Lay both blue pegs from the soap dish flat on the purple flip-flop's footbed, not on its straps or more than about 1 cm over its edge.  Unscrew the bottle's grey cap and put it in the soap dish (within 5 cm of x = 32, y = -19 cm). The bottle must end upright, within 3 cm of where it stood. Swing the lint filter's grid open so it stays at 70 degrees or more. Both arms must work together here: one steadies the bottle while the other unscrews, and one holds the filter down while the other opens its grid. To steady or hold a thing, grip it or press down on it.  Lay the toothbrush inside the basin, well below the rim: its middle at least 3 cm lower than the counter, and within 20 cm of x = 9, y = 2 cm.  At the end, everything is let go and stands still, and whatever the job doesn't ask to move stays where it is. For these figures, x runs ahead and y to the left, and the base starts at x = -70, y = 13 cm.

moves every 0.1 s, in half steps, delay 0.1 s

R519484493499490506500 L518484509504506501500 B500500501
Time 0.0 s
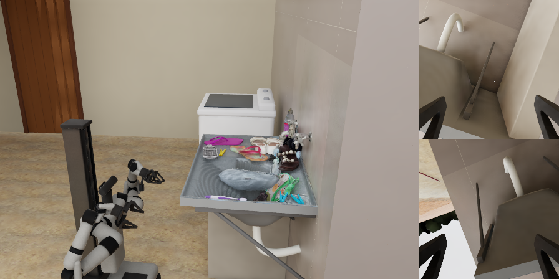C520 R415748644593536491522466591089e338797606 L431747747590538478508536593089e370796809

R538470486496480513500 L537470517511510504500
R544458485492478513500 L546458513511516508500
R539456492488478512500 L544458497513520508500
R539454490488480512500 L544456495514520510500
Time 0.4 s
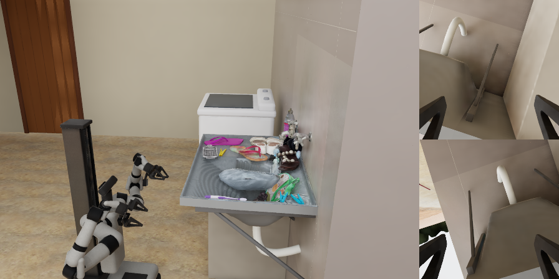C520 R423741641589545503512471595089e344785602 L438740750585544471516530594089e375786810

R537452490488480512500 L542456494516522510500
R535450493488480512500 L538454494518520509500
R534450495486482514500 L535454491518520511500
R530452497484482515500 L531452489518520511500
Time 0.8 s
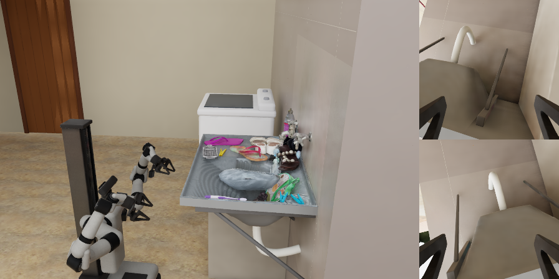C520 R431732639583554512500478598089e351768600 L446731750577552464529522593089e382769809

R528450498482482513500 L533454491520516511500
R528450498479484511500 L531452489524516509500
R529448502477486512500 L528452488525514506500
R523442503477490510500 L525446490527508504500
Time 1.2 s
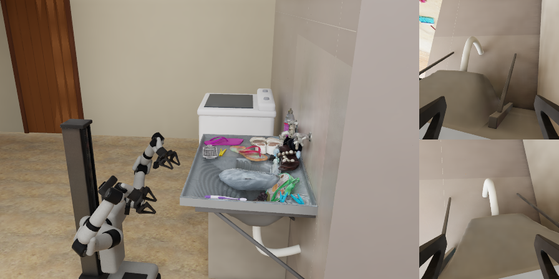C520 R437723637575564514490490599089e357749605 L452721749569563464539510592089e387749804

R520434499475496506500 L523440492527506502500
R506418497481500505500 L510420499520500501500
R494410499490512501500 L496412501510488500500
R492434499494506501500 L497436505509496503500
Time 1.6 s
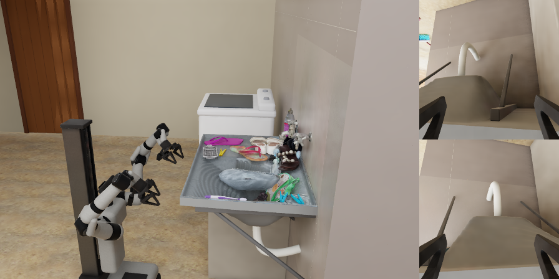C520 R440713635572569506492500600089e359732612 L456712750567568472539500592089e386732797

R496464501494496503500 L500466502505502503500
R494452489497498509500 L502458512503500510500
R491430479503512508500 L499436520501486510500
R490436487497502507500 L494438511505496507500
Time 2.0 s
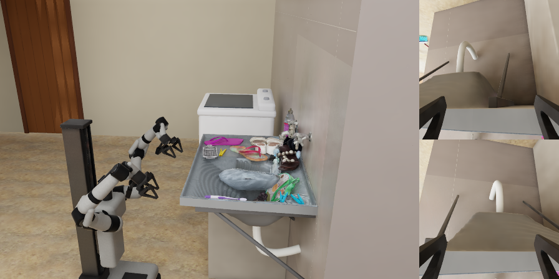C520 R439705632568574503497499600089e356718613 L456702753565572476534501594089e383718796

R481422505496502501500 L484432500503496504500
R489448496497498507500 L491454505505500507500
R486440490501506506500 L490442512501492508500
R489452494499498508500 L493456507503500510500
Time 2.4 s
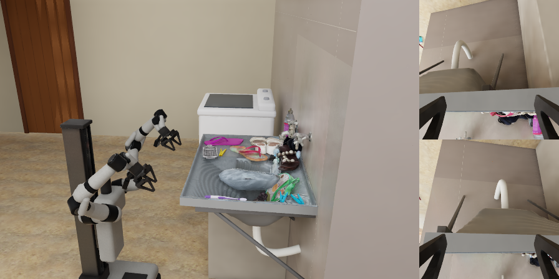C520 R436695633566575501498500600089e352705615 L453693753563574478532500595089e379705796

R483434494501506504500 L487440510501494506500
R487446496499498506500 L491456507503500510500
R483436494501506504500 L487440510501492506500
R487452494499498508500 L491456507503500510500
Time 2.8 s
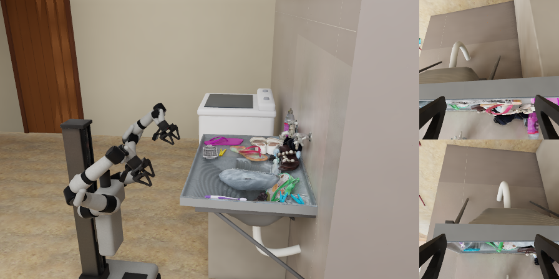C520 R434687631562578500501499600089e349694616 L451685755561577480530501595089e375694796

R481438495501506504500 L486444512501492508500
R485450496499498508500 L489458510503498510500
R481438493501506504500 L485442510501492506500
R487452494499500508500 L489456506503500510500
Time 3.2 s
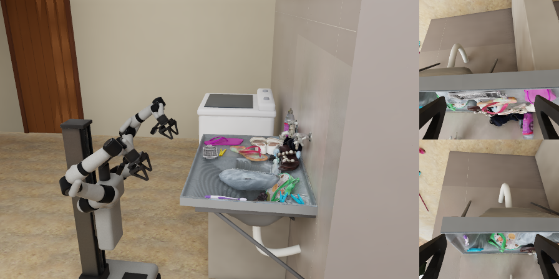C520 R431679630559581500504497600089e345682617 L449677757557580482527503596089e372682795

R479440495499506504500 L483444511501492506500
R483452494497498509500 L487458510503500510500
R479440495501506504500 L482444513501492506500
R487454496501502506500 L488458512503498510500
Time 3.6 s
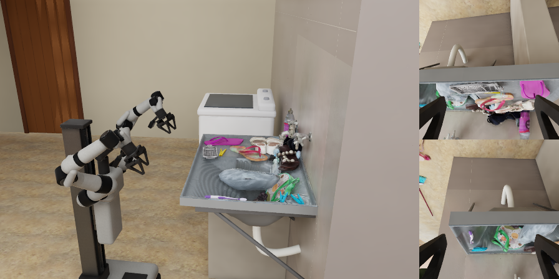C520 R427671629555583499507497600089e342671618 L446669759554582483524504597089e368671795

R493468495497496507500 L495472507505502507500
R483454496499502504500 L487458508503496508500
R485456492501500506500 L490464514501496510500
R477436497500506502500 L480442513501492504500
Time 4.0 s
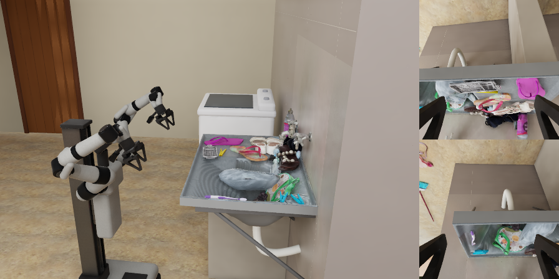C520 R424665628552586499508496600089e339661619 L444664761550585485522505597089e365661796

R483450496499500506500 L485456508503498508500
R477442495501506504500 L480446513501492506500
R483454494499500508500 L483460511503498510500
R475442494499508504500 L478446513501490506500
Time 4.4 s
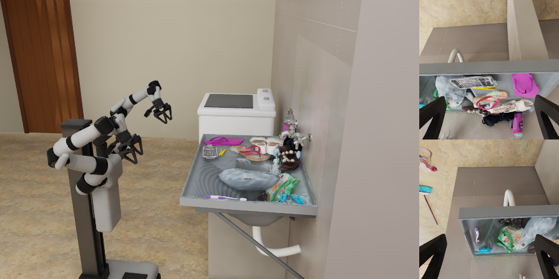C520 R421657627549587498512495599089e334651621 L440656763548587486520505598089e360651795

R481452495499500508500 L484456513503498510500
R475442496500506502500 L478446513501492504500
R481456497501502504500 L483460509503496506500
R489468496499496506500 L491472509503500508500
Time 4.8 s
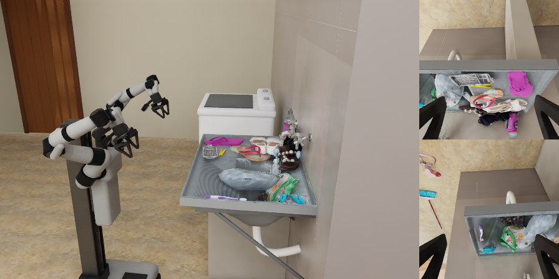C520 R416650626546589498515494599089e330640622 L437648764546588487516506598089e356641794

R481456497499502504500 L484460513503496508500
R483458496499500506500 L486462512501498508500
R473438496498506502500 L474446512501492504500
R479452495499500506500 L480458513503498508500
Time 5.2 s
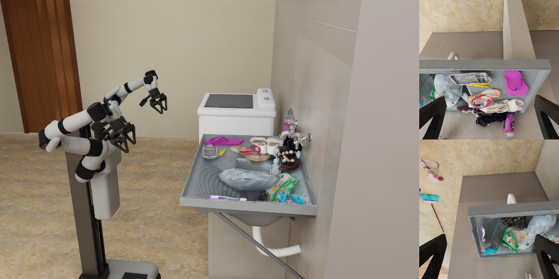C520 R413645626543590498516495599089e328633623 L434643766543590488515506599089e353632794

R473444494499508504500 L474450514503490506500
R479456495499502504500 L481460511503496506500
R487468494499496506500 L489472510501502508500
R479456497501502504500 L479462511501496506500
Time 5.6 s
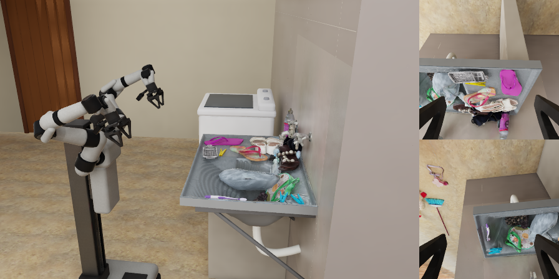C520 R408638625540592497519495598089e323622626 L430636768540591490512506599089e348622793

R479456497501498506500 L481462511501498508500
R469442495498508500500 L470444515502490502500
R477454493499500506500 L478458513501498508500
R469444495500508502500 L470452515501490504500
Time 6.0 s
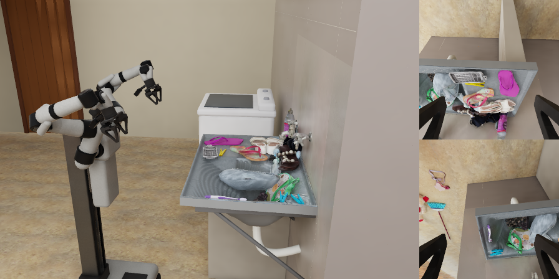C520 R404631625538593497522494597089e319614627 L426630770538592491509507599089e344614794

R477458495501502504500 L478462513501496504500
R485470494499496504500 L486472512501502506500
R477456495498502502500 L477460511501494504500
R479456497499498504500 L477462510501500506500
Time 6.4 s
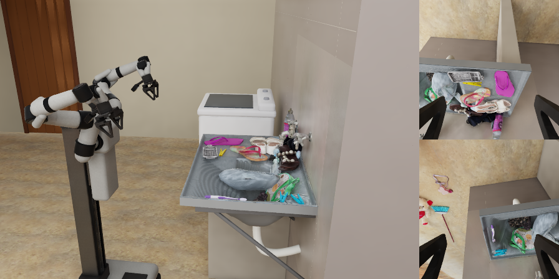C520 R400628624535594498524493597089e315607628 L422626772535593491507507599089e340607794

R465442493498508498500 L468450519500490500500
R473460492500504500500 L476464516500494502500
R485470492500496502500 L486476512501502506500
R477458493498504500500 L476464516500494502500
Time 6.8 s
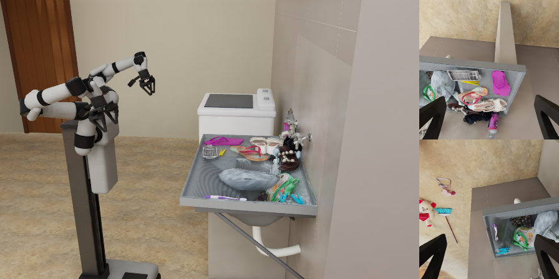C520 R394621623534594498527492596089e310599630 L417619775535593491504508600089e335599793

R479456493500498502500 L478462513500500502500
R507476477501500494500 L511480521497498496500
R539502464503498491500 L548504521493498495500
R563512472503498491500 L566516510493500495500
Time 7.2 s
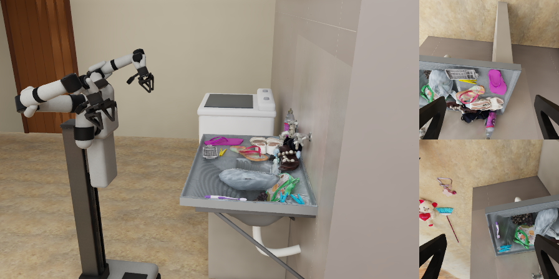C520 R394618620536593499528491596089e309596628 L418617778536593491503508600089e334596796

R569514486501498494500 L568518498495502495500
R557506491499496494500 L556512494
R557510487 L556514496
R558512485 L558514497
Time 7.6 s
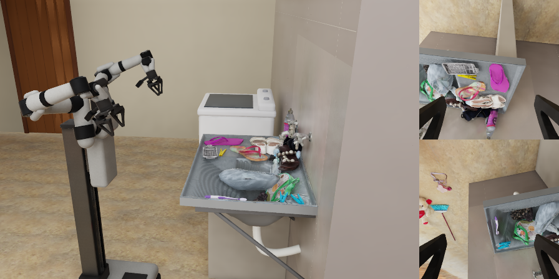C520 R405623616539592501526488596089e316597621 L430621779537592488504511599089e343597800

R555514488502498500500 L555520500496498501500
R534506495 L532514499
R527506492 L527510502
R529508492 L529510504
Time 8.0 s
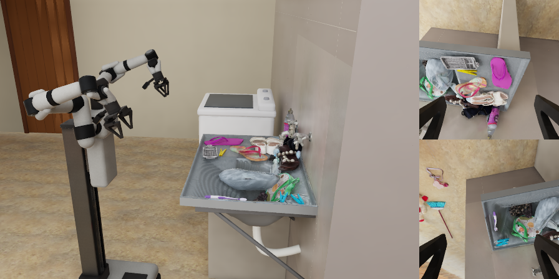C520 R414625614540592502525487596089e323596618 L439624778538592487505512599089e351596800

R529510492 L531512503
R525506494 L524510500498498502500
R521504493 L521504503
R517504493 L519502503
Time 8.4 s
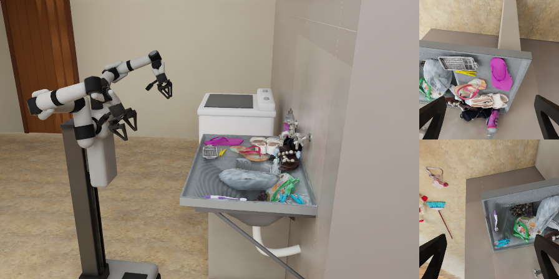C520 R418626613540592502525487596089e326595617 L443626778536592487505512599089e354595800

R515504494 L517502504
R515504494 L517502504
R517502493502500502500 L517504504
R516502496 L517504504498498500500
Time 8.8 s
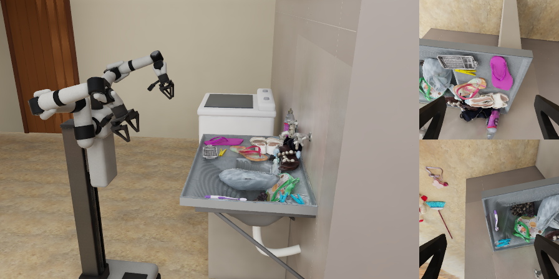C520 R421627611540592502526487596089e329595617 L446627778536592487505512599089e357595800

R510502499 L510502502
R504500499 L505498505
L503498504
L503498504
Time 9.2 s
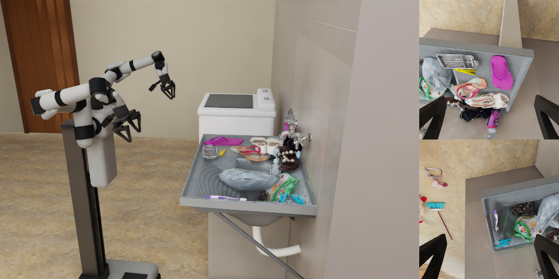C520 R422627611539592503526486596089e330595616 L447627778536592486505513599089e358595800

hold
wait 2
L503498504
hold
hold
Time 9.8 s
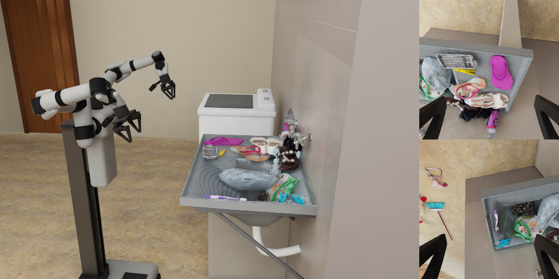C520 R422628611539592503526486596089e331595616 L447627778536592486504513599089e358595800

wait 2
B505500504
B510500508
B515500511
B518500513
B519501513
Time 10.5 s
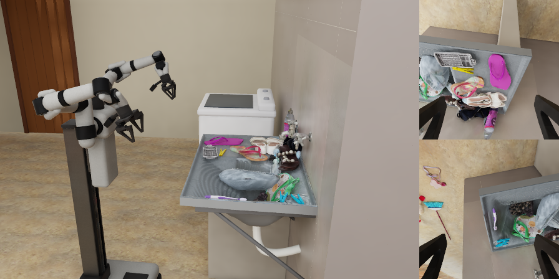C520 R427628612539592503524486596089e335595615 L449627779536592487502513599089e359595800

B519501513
B519501512
B519501512
B519501512
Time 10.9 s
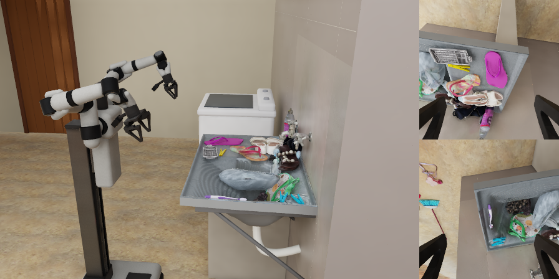C520 R434628613539592504521486597089e342595614 L452627781537592488500513599089e361595800

B518502513
B518502513
B518502513
B519502512
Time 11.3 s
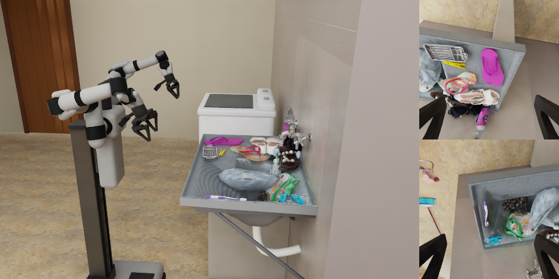C520 R442628615539592506518486597089e350595614 L454627784537592489497513599089e364595799

B519501512
B519501512
B519501512
B519502513
